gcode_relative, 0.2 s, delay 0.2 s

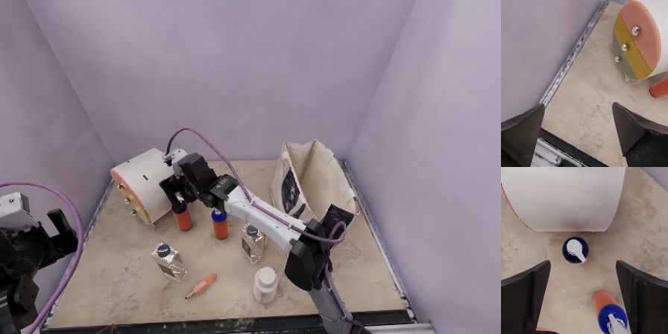R 401 152 234, 60 61 -52, 72 -70 1, 83. L 190 409 329, 80 42 -43, 47 -88 0, 87. Camera -86 -33 839, 70 -5 -71, -5 -100 2

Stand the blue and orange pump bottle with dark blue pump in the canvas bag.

T1 G91 G1 X-0.1 Y-0.1 Z-0.4 A0.0 B0.0 C0.0 S84.2
